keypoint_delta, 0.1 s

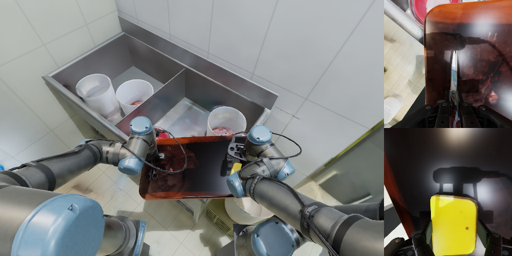R 247 904 377, 0 100 0, 26 0 97, 74. L -169 899 405, 0 100 0, 100 0 4, 12. Camera 939, 1 83 56, 100 -2 0

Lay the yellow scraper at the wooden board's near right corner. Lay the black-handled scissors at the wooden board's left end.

R527508484505501512498501485 L498513508488500500512500501
